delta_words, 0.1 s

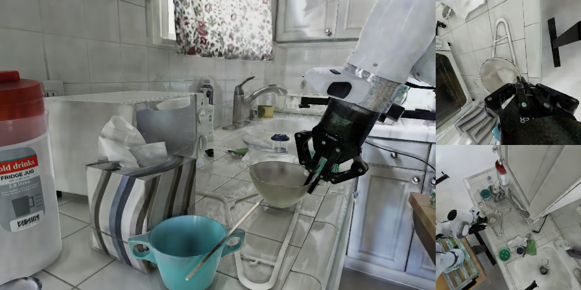R 173 194 496, -26 93 26, 74 36 -56, 4. Camera 257, 0 24 97, 100 -2 0

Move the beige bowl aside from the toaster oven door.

R left 9 down 9 near 11 tipnear 2 tipleft 1 close 4
